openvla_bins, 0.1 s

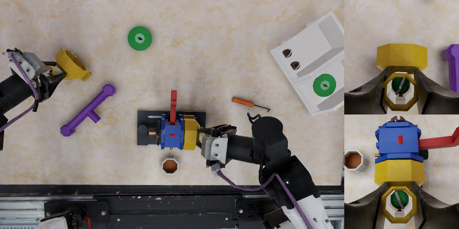R 75 62 660, -88 -12 46, 7 -99 -12, 35. L -298 -116 646, 59 -64 50, 70 71 8, 35. Camera 783, 3 11 -99

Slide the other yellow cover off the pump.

128 128 128 128 128 128 0 128 128 130 128 128 128 0
